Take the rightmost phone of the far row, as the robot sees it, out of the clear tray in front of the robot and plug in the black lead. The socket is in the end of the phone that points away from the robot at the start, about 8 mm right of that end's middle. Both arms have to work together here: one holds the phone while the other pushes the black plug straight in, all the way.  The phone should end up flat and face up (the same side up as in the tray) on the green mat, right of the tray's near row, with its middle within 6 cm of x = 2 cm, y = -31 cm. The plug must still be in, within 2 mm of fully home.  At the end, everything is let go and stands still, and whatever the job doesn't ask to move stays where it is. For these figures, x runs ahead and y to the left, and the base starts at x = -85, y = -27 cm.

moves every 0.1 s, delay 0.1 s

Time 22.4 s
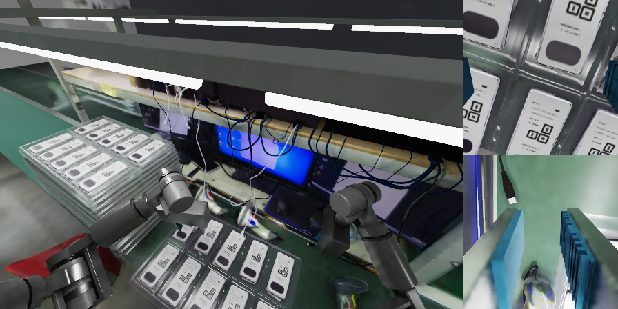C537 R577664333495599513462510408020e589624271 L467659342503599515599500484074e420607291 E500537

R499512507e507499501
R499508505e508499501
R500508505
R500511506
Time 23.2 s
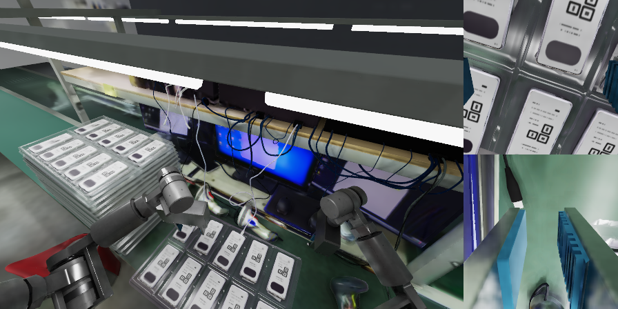C537 R576675338495599512462510408018e591624271 L467659342503599515599500484074e420607291 E500537

R500507505
R499507504
R499506504
R499505504
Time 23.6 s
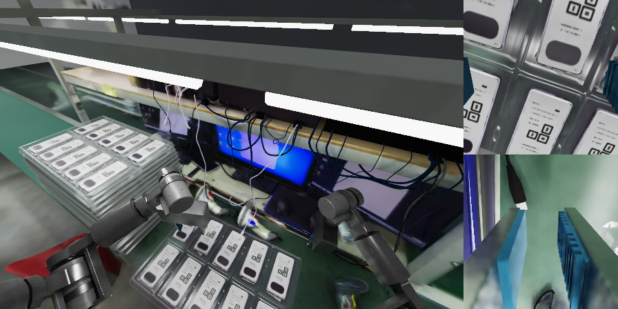C537 R576678340495599512461509408018e591624271 L467659342503599515599500484074e420607291 E500537

R500505503
R500505502
R500504502
R500503503e505498503
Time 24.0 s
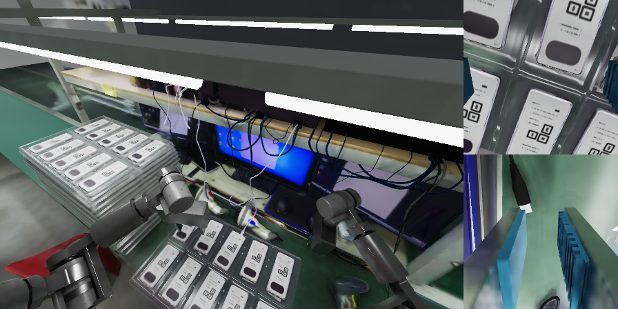C537 R576680341495599512461509408018e591624272 L467659342503599515599500484074e420607291 E500537

R499502502e505498502
R500502501
R500503501
R500503502
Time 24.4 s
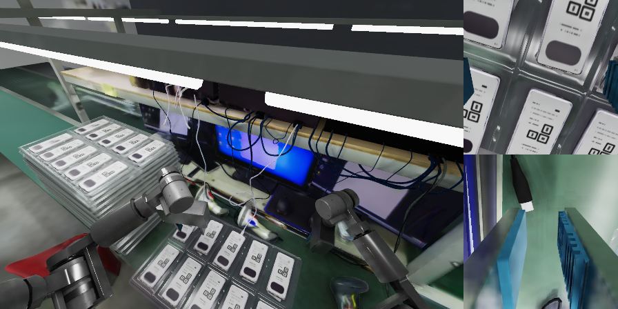C537 R576681342495599512462509408018e592623272 L467659342503599515599500484074e420607291 E500537

R500502502
R499502502
R500503502
R500503502
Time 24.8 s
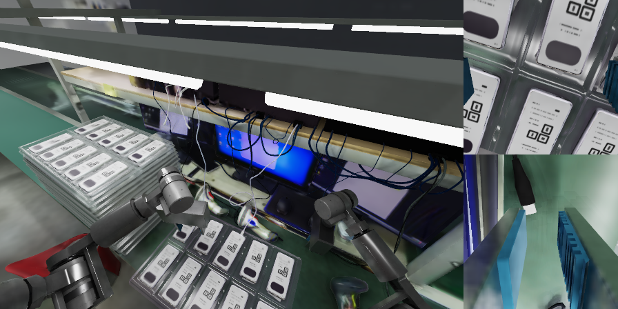C537 R576682343495599512461509408018e592623273 L467659342503599515599500484074e420607291 E500537

R500502502
R499502502
R499503502
R500503501
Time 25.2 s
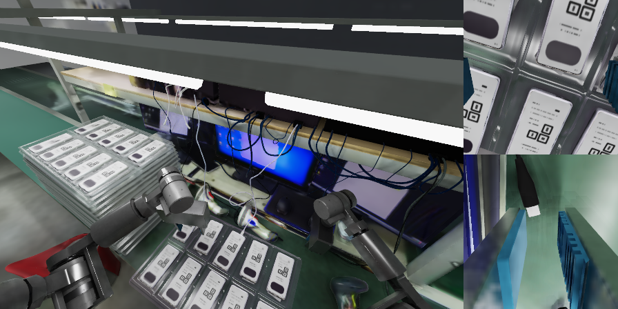C537 R576683343495599512461509408018e592623273 L467659342503599515599500484074e420607291 E500537

hold
hold
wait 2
R499500501
R499501503
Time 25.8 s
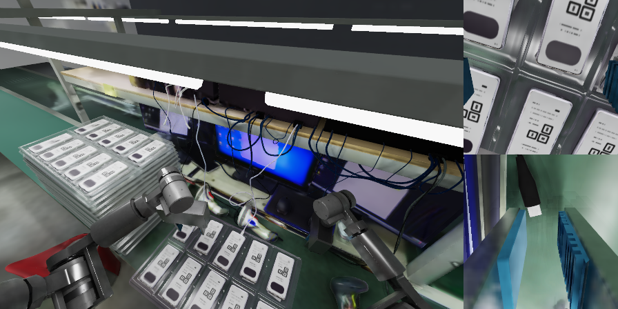C537 R576684344495599512461509408017e592623273 L467659342503599515599500484074e420607291 E500537

R499501503500499500500
R499501503
R499501503500499499500
R498501503
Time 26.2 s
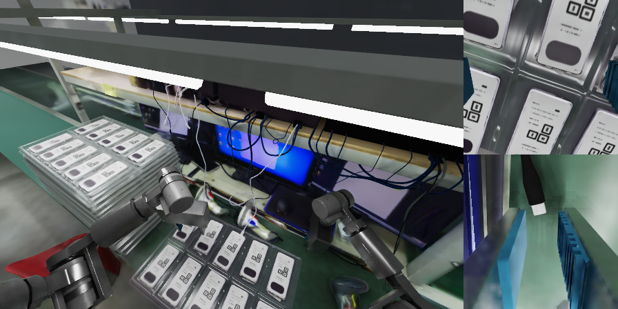C537 R576685345495599512462509408017e592622274 L467659342503599515599500484074e420607291 E500537

R499502502
R500503501
R500503500
R500503500
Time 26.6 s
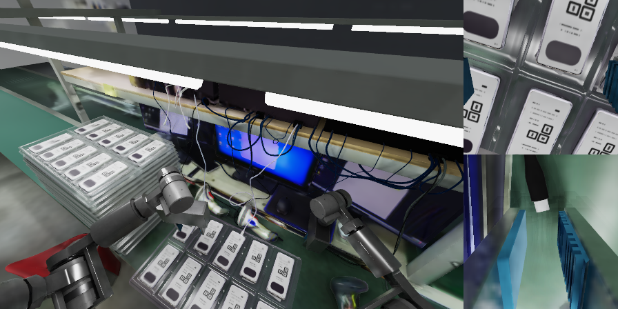C537 R575685346495599512463510408017e591622274 L467659342503599515599500484074e420607291 E500537

R500503500
R500502500
R500502500
R500503500
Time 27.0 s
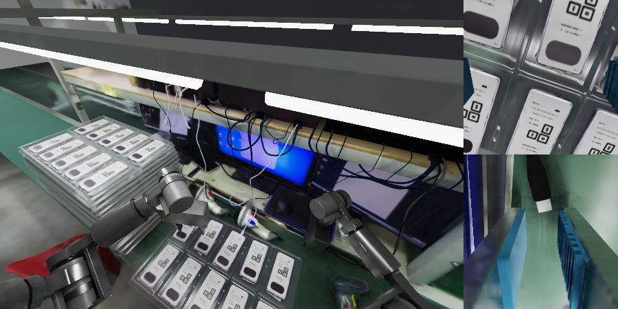C537 R575686346495599513463510408017e591622274 L467659342503599515599500484074e420607291 E500537

R500503500e505498501
R500502500e505498502
R501502500
R500502501
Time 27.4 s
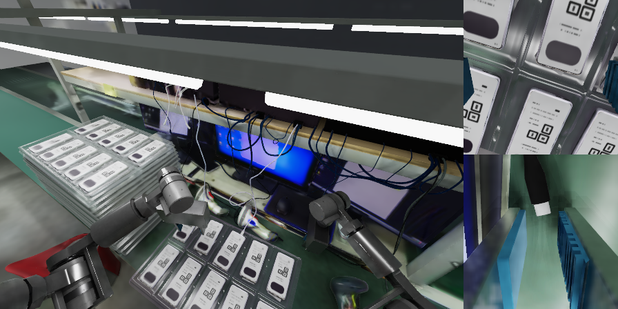C537 R575687346495599513463510408017e592622274 L467659342503599515599500484074e420607291 E500537

R500503500
R500503500
R500502500
R500502500
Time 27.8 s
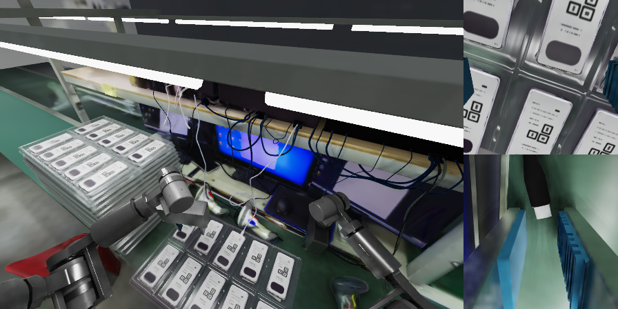C537 R575688346495599513463510408017e592622274 L467659342503599515599500484074e420607291 E500537

R500502500
R500502500
R500500500
R500500500
R500500500
R500499500
R500498499
hold
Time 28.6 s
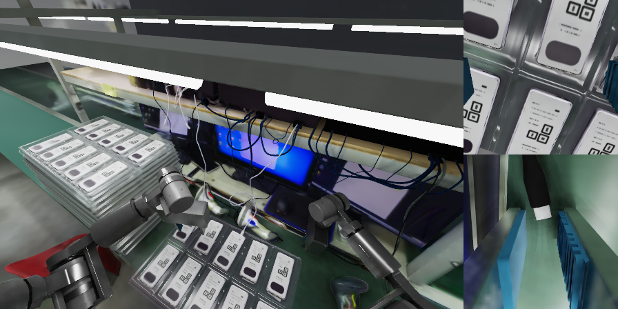C537 R575689346495599513463510408017e592622274 L467659342503599515599500484074e420607291 E500537

R503499498
R506499497
R506500497
R504500498
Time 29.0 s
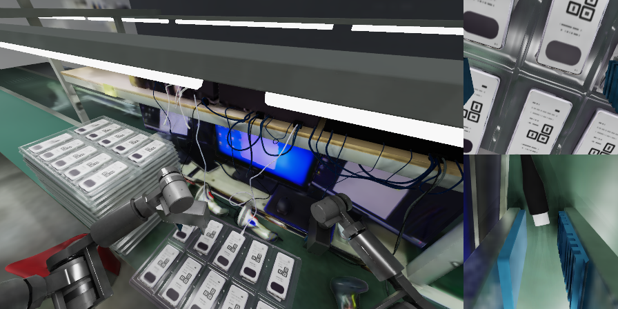C537 R576688345495599513463511408017e593623273 L467659342503599515599500484074e420607291 E500537

R504500498
R504500497
R504500497
R504500498
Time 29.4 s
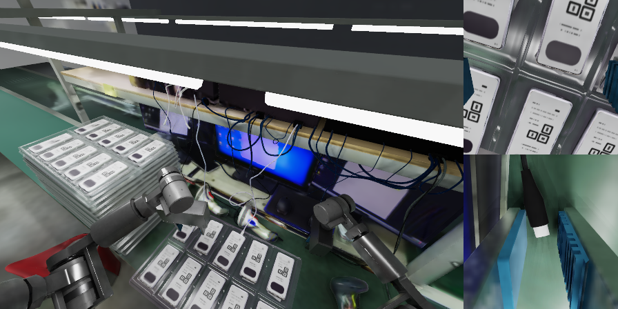C537 R578688344495599513463511408017e594623272 L467659342503599515599500484074e420607291 E500537

R503500498
R503500498
R503500498
R503499499
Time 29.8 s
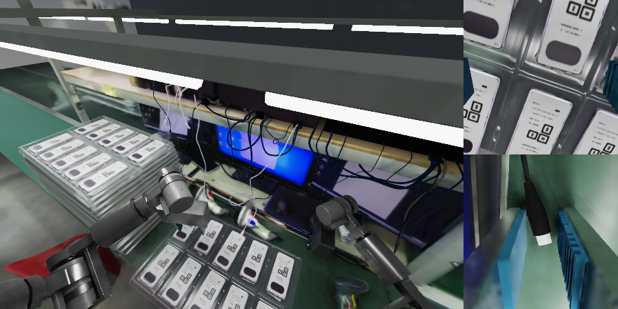C537 R579688343495599513463511408017e595624271 L467659342503599515599500484074e420607291 E500537

R502500498
R503500498
R503500498
R503500499
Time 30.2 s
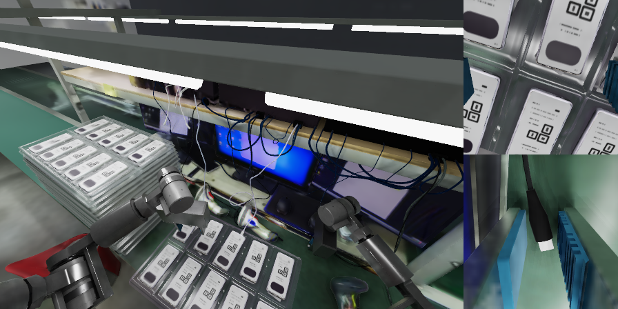C537 R580688343495599513463511408017e596624271 L467659342503599515599500484074e420607291 E500537

R503500499
R503500498
R503500498
hold
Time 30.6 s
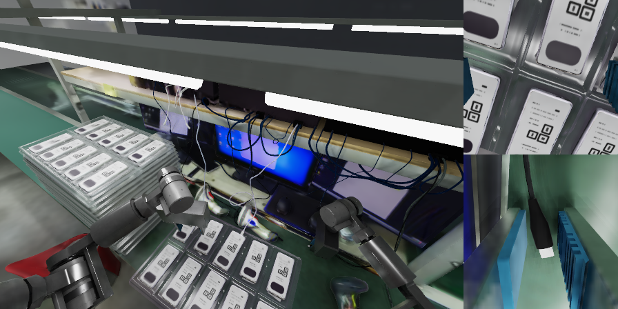C537 R582688342495599513463511408017e597625270 L467659342503599515599500484074e420607291 E500537

hold
hold
hold
R500500500500500500483
R500500500500500500483
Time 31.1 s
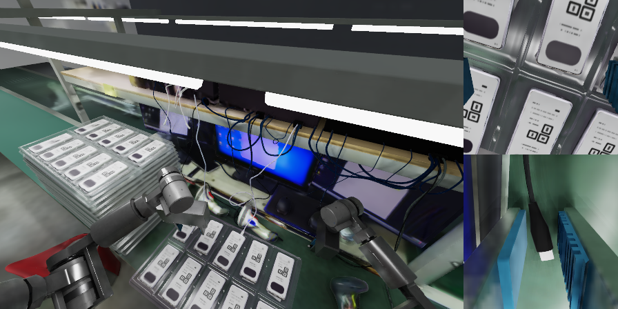C537 R582688342495599513463511408017e597625270 L467659342503599515599500484074e420607291 E500537

R500500500500500500492
R500500500500500500492
R500499500500500500492
R497490497
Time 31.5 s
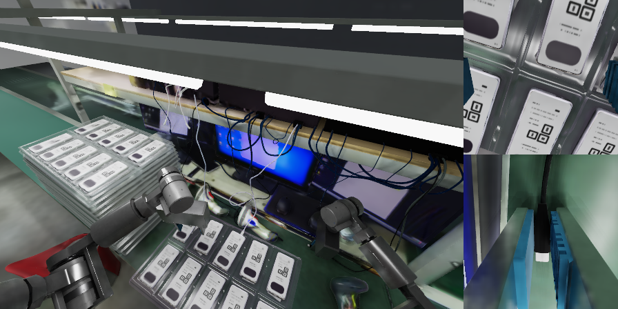C537 R582688342495599513463510408009e597625270 L467659342503599515599500484074e420607291 E500537

R494482493500499500492
R485478488499496499492
R478476484497493499492
R473476483497491499492
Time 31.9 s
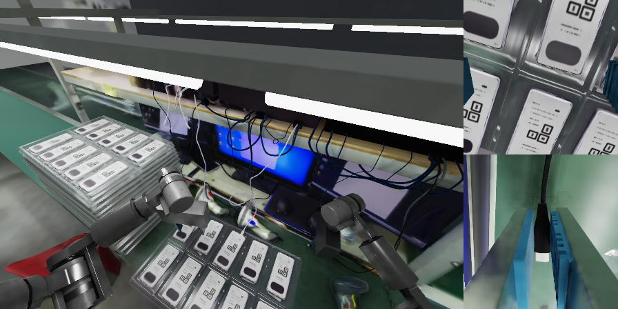C537 R578681337495599511467509406009e595625270 L467659342503599515599500484074e420607291 E500537

R471477484498490498492
R471478483497490498492
R471478483497490499492
R471478483497490499492
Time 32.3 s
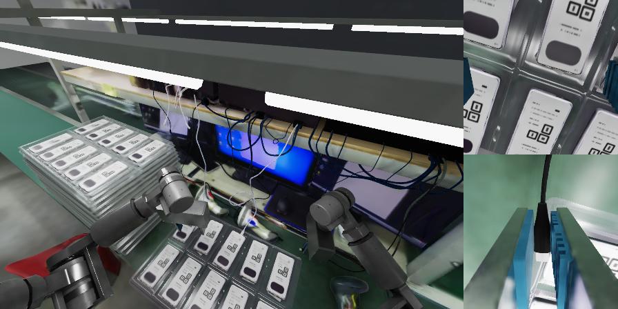C537 R566672330497600506480505402009e589623272 L467659342503599515599500484074e420607291 E500537

R471479483497490498492
R471478483497490498492
R471478483497490499492
R475481485498492499492e491491509
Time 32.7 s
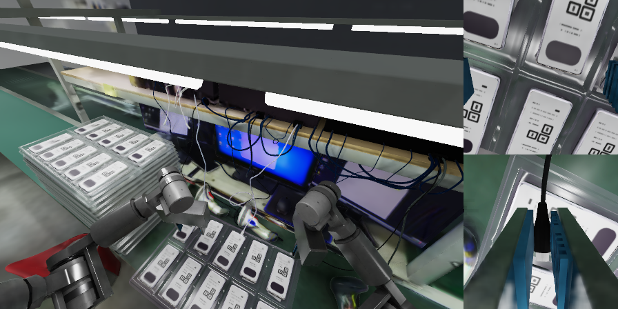C537 R554663323498600501495501400009e581620275 L467659342503599515599500484074e420607291 E500537

R481485488499494499492e496491509
R491493495499496499492
R498498499
hold
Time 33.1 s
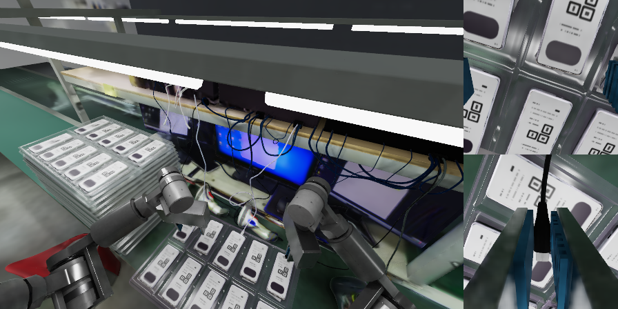C537 R547658319499600499503499400009e579618277 L467659342503599515599500484074e420607291 E500537

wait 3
B499496496
B497492491
B494487488
B493484486
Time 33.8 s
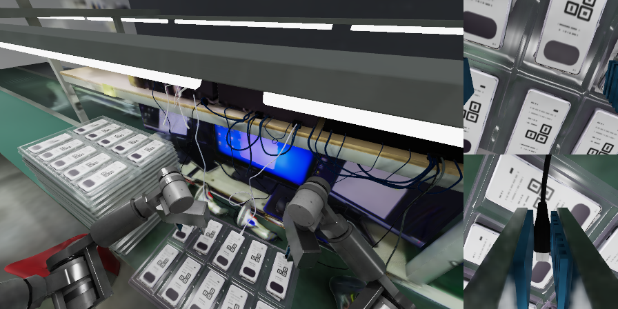C537 R548658318499600499503499400009e579617277 L468659341503599515599500484074e421607291 E500537

B492483485
B492483485
B492484485
B492484485
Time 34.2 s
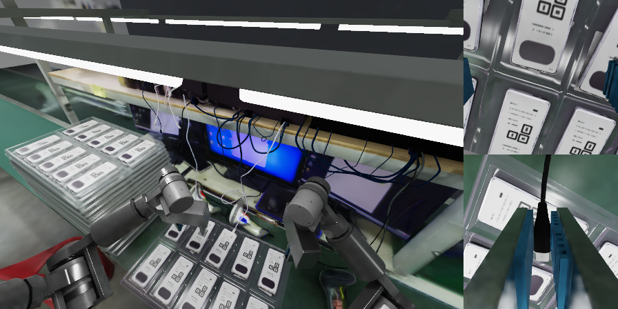C537 R549654320500600499502499400009e580614278 L468655343503599515599500484074e421603293 E500537

B492484485
B492484485
B492484485
B492484485
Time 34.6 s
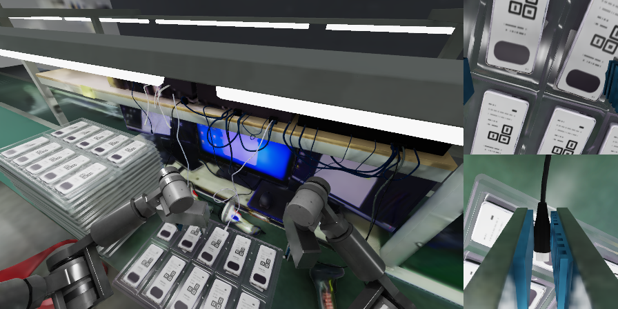C536 R550653320500600499503499400009e581613279 L469654343503599515599500484074e422602293 E500537

B492484485
B491484485
B491484485
B491484485
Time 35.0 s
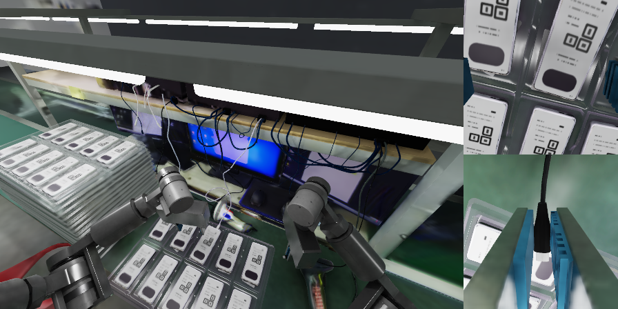C537 R547653321500600499502499400009e577613279 L467654345503599515599500483074e419602295 E500537

B491484485
B491484485
B491484485
B491484485
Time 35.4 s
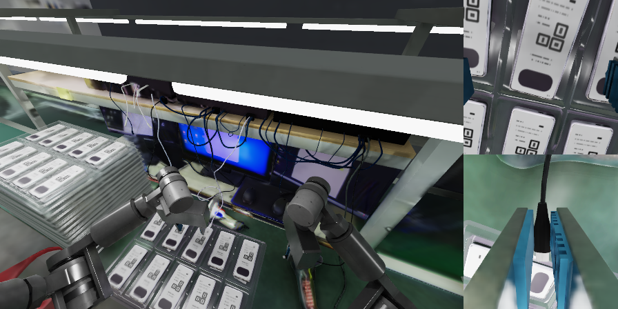C537 R550653320500600499502499400009e581613278 L470654343503599515599500483074e422602294 E500537

B490485485
B490485485
B490485485
B491484485
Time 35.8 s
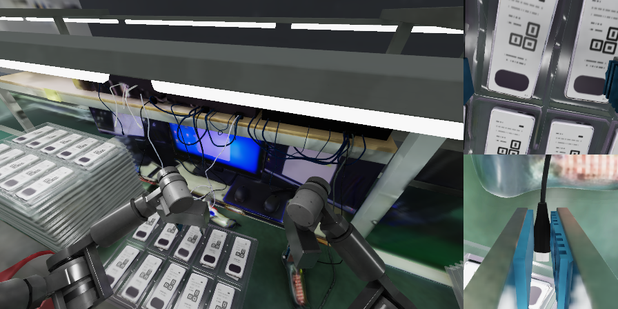C537 R548653320500600499503499400009e579613279 L467654343503599515599500484074e420602293 E500537

B491484485
B491484485
B491484485
B490484485
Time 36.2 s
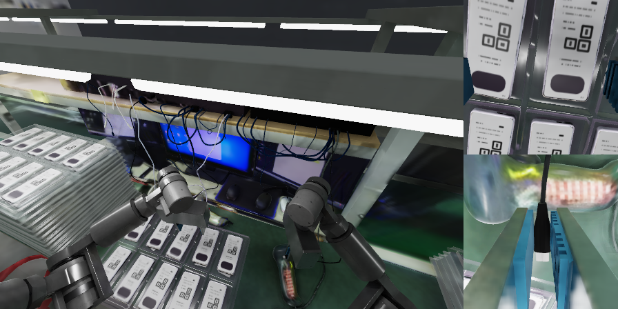C537 R547648323500600499503499400009e578607281 L467648346503599515599500484074e420597296 E500537

B490484485
B490484485
B491484485
B491484485
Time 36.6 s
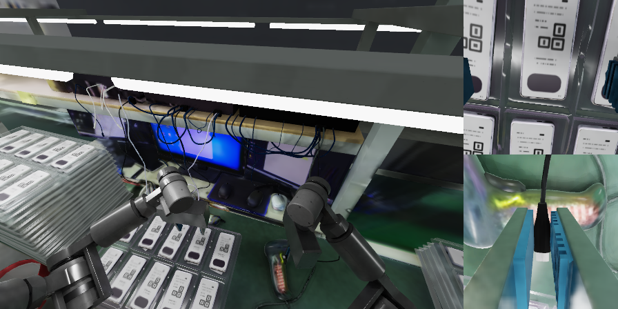C538 R548655321500600499503499400009e579615280 L468656344503599515599500484074e420604294 E500537

B491485485
B490485485
B490485485
B490484485
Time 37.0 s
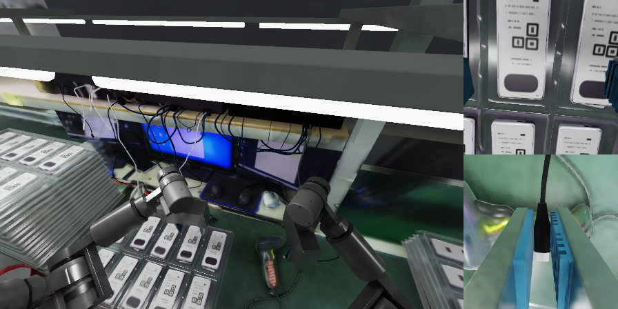C537 R544652319500600499503499400009e575612277 L464653342503599515599500484074e417601292 E500537

B491484485
B491484485
B491484485
B491484485
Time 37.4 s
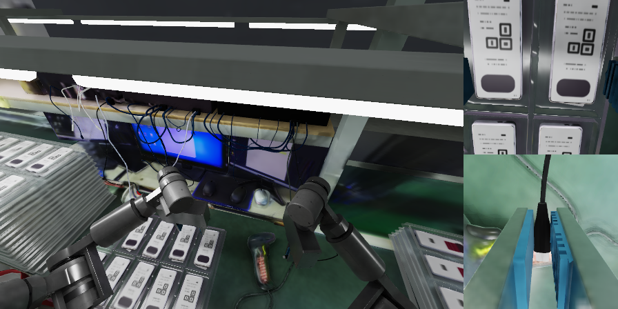C537 R548652320500600499503499400009e579611278 L467653343503599515599500484074e420601292 E500537

B490484485
B490484485
B490484485
B493488489
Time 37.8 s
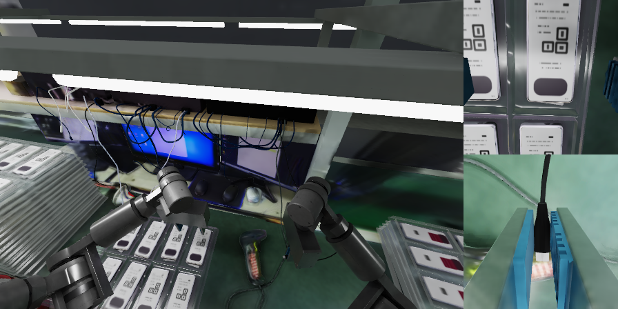C537 R547655318500600499503499400009e578615277 L466656341503599515599500484074e419604291 E500537

B496493494
hold
hold
hold
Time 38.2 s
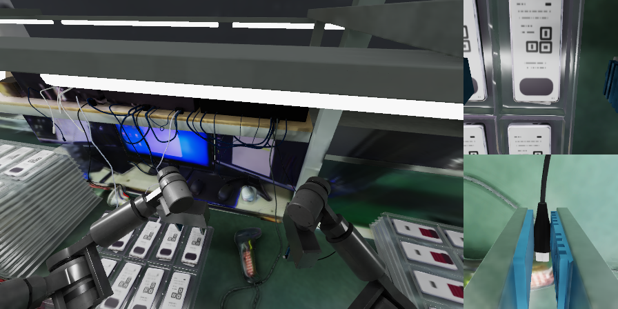C537 R548655318500600499503499400009e579615277 L468656341503599515599500484074e420604291 E500537

hold
L500505500500500500487
L499512500500500500487
L498514499501500500495
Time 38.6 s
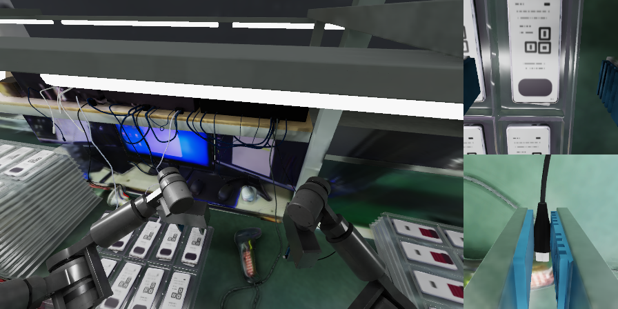C537 R548655318500600499503499400009e579615277 L468658341503599515599499484065e420605291 E500537

L498514499
L498515499
L498514500
L499513500501500500500
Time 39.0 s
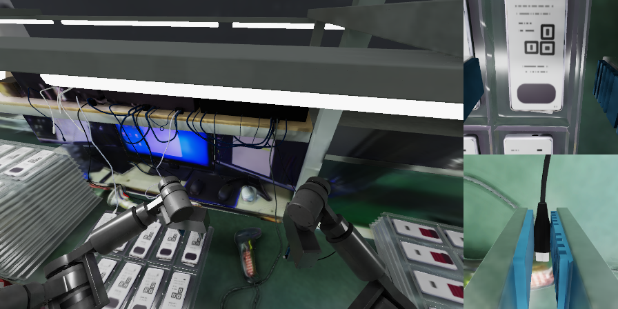C537 R548655318500600499503499400009e579615277 L467664341503599516599499484063e419608289 E500537

L499511500
L499510499
L499510500
L499510499501500500500
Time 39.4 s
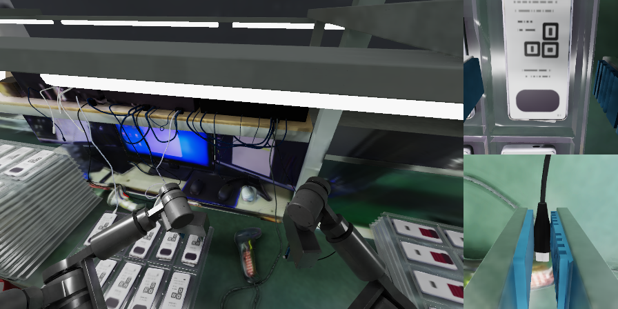C537 R548655318500600499503499400009e579615277 L467668341503598517599499484063e418610287 E500537

L499508499
L499507500
L499507500
L499506500e502507493
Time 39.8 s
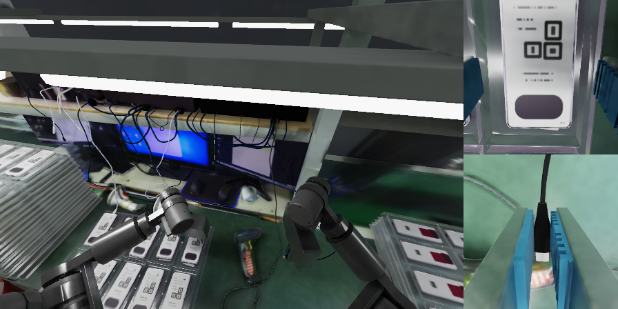C537 R548655318500600499503499400009e579615277 L466672341503598518599500484063e417611286 E500537

L499505500e502507493
L500505499501500499500
L500505500
L500504500
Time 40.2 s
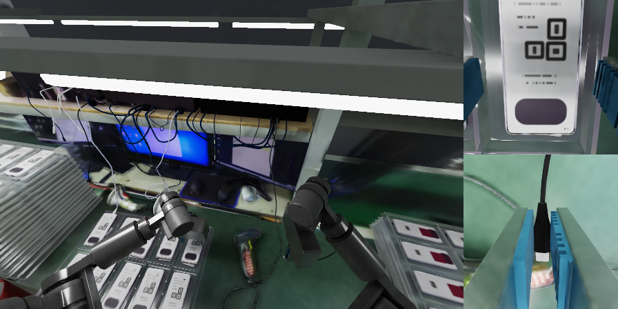C537 R548655318500600499503499400009e579615277 L466674341504598519599499484063e418613284 E500537

L500503500
L500503499
L500504499
L499504500
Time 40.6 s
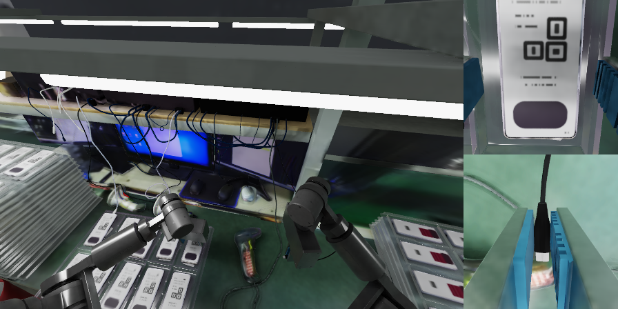C537 R548655318500600499503499400009e579615277 L466676340504598519599499484063e418614283 E500537

L499503500
L500503500
L500503500
L499503500
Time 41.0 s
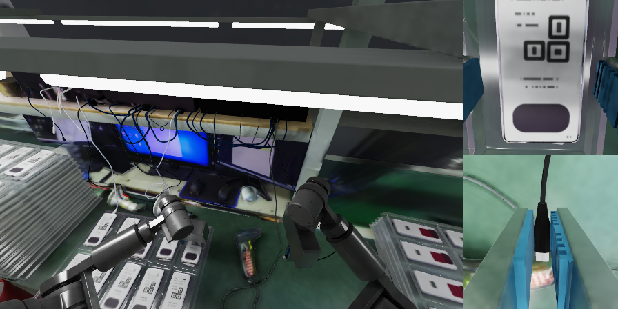C537 R548655318500600499503499400009e579615277 L466677340504598519599499484063e417614283 E500537

L499503500
L500503500
L500502500
hold
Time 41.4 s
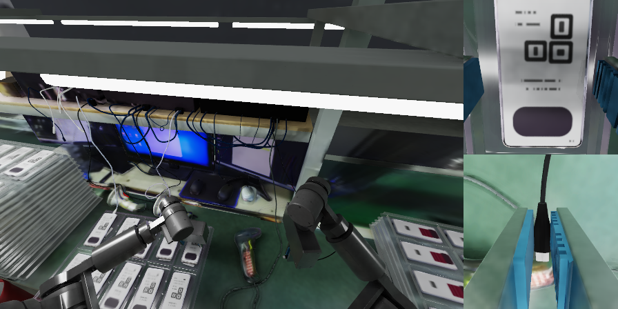C537 R548655318500600499503499400009e579615277 L466678341504598519599499484063e417615283 E500537

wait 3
L500501500501500500500
L499503500
L499503500502500500500
hold
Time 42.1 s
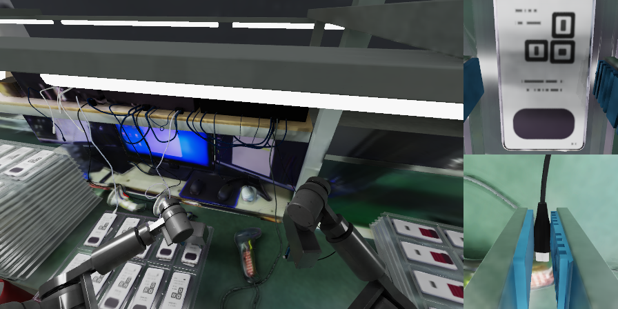C537 R548655318500600499503499400009e579615277 L465679340504598520599499484063e417615282 E500537

L499502500
L500503500
L500503500
L500503500
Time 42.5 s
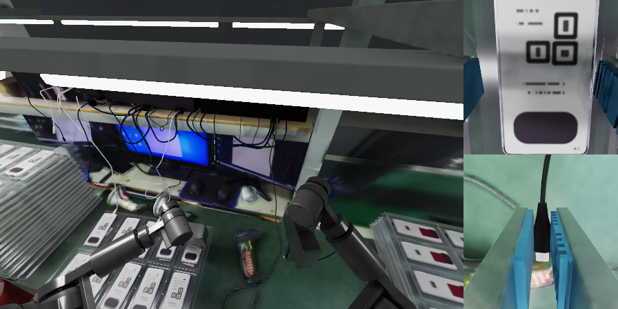C537 R548655318500600499503499400009e579615277 L465680341504598521599500484063e416616281 E500537

L500503500
L500503500e505503496
L500503500e505503496
L500503500
